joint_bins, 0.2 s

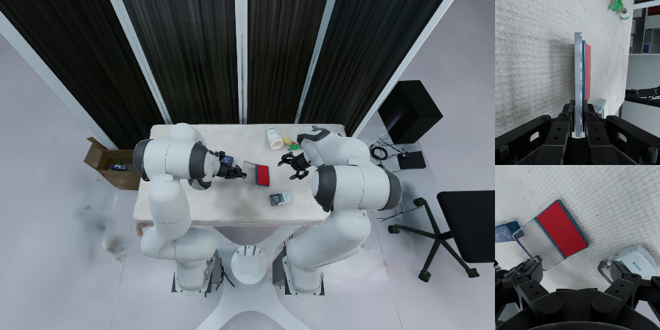R joints 13 1 -18 -147 50 127 -58, 404 -173 136, -7 61 -79, -54 -69 -49, 85. L joints -2 19 -4 -144 -87 124 24, 407 39 72, 3 -85 -52, 3 -52 85, 8. Camera -175 30 1255, 48 -1 -88, 2 -100 2

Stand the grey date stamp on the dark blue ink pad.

126 130 126 123 129 128 147 255 128 128 128 128 127 128 129 0
